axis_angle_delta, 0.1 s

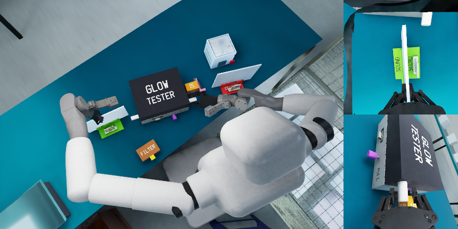R 383 -49 111, 55 71 -45, 70 -9 71, 38. L 476 412 168, 5 -16 -99, -100 -1 -5, 5. Camera 64 237 1263, 24 -12 -96, -43 -90 1

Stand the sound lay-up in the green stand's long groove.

right position: -0.3 -0.4 0.2; rotation: -0.24 -0.74 -0.62 0.1; gripper: 4.0
left position: 0.0 0.0 -0.1; gripper: 4.4
